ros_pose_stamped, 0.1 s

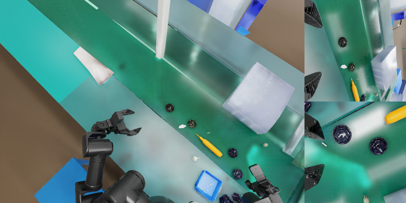R 480 -266 83, 32 -1 -95, 86 -42 29, 53. L 269 440 209, 75 -32 -58, -39 -92 1, 92. Camera 131 210 1206, 26 23 -94, 67 -74 0
right_pose: {position: {x: 0.4805, y: -0.2658, z: 0.0830}, orientation: {x: 0.833, y: 0.530, z: 0.132, w: 0.091}}
right_gripper: {position: 0.0532}
left_pose: {position: {x: 0.2694, y: 0.4403, z: 0.2093}, orientation: {x: 0.872, y: -0.174, z: 0.448, w: 0.094}}
left_gripper: {position: 0.0924}

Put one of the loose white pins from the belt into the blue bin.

right_pose: {position: {x: 0.4852, y: -0.2875, z: 0.0495}, orientation: {x: 0.911, y: 0.386, z: 0.140, w: 0.026}}
right_gripper: {position: 0.0537}
